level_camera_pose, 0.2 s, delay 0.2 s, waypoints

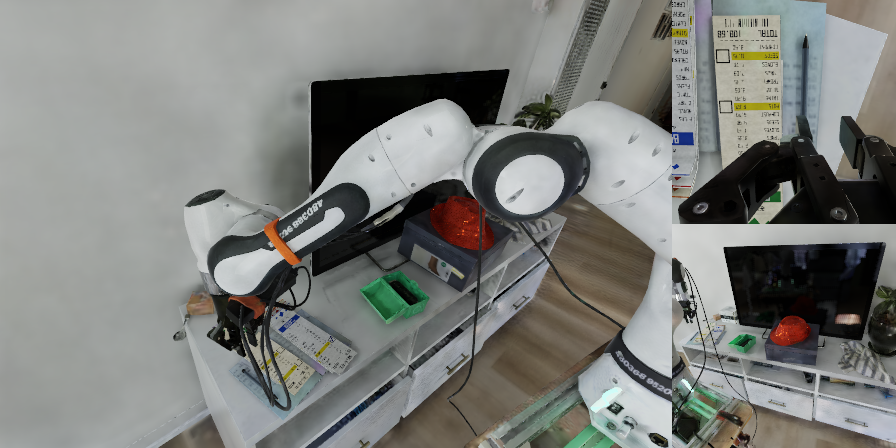R -161 600 455, 13 99 -10, -57 -1 -82, 28. Camera 731, 3 53 85, 100 -5 0
R460650364513599490443499418028

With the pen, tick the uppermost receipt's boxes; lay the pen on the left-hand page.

R461649364514598490441500419028
